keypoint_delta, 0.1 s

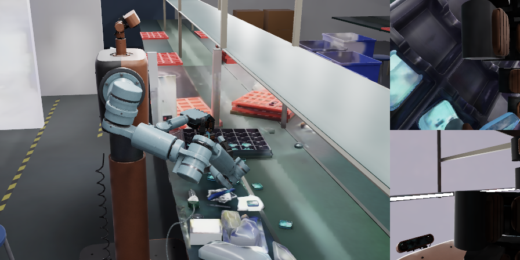R 80 649 1692, -1 -98 21, 58 -18 -80, 57, tips -73 -68 112, -85 -134 118, -64 -151 116, -14 -82 62, 5 -92 54. L 49 766 2043, 5 100 5, 35 -7 93, 33, tips -67 78 103, -77 127 113, -49 125 107, -12 83 61, 8 92 53. Camera 853, 0 34 94, 100 0 0

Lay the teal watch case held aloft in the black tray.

R500502501498501504503499497i500500500m500500500r500500500l500500500 L470501512502500497516499502t500500500i500500500m500500500r500500500l500500499
